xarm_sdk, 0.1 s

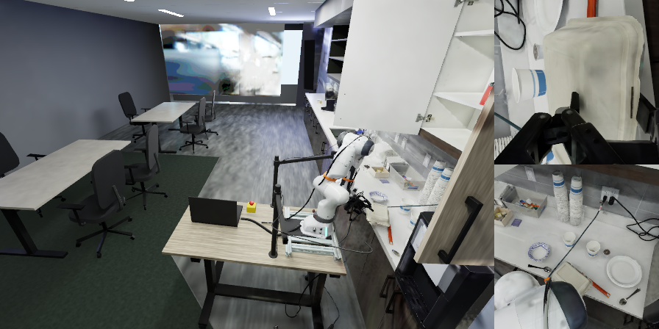R 366 197 78, 82 -33 -47, -45 13 -88, 56. Camera -340 -1300 1191, -13 88 -46, 99 15 0
arm.set_servo_cartesian([365.7, 197.5, 78.2, -118.1, -2.5, -110.5])
arm.set_gripper_position(540)

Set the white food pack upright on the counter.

arm.set_servo_cartesian([368.2, 203.1, 63.8, -117.6, -0.4, -109.5])
arm.set_gripper_position(175)
